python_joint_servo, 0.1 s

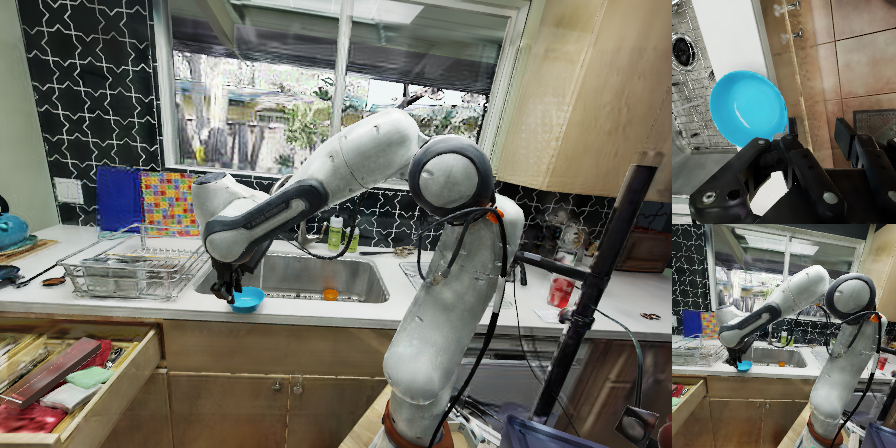R joints 2 -10 17 -131 -16 125 -3, 492 119 110, 14 -24 -96, -50 82 -27, 40. Camera -112 478 539, 59 -75 -29, -77 -64 10
arm.servo_j([0.040, -0.173, 0.301, -2.294, -0.275, 2.190, -0.056])
arm.gripper.move(0.040)

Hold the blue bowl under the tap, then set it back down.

arm.servo_j([0.034, -0.172, 0.303, -2.282, -0.294, 2.188, -0.068])
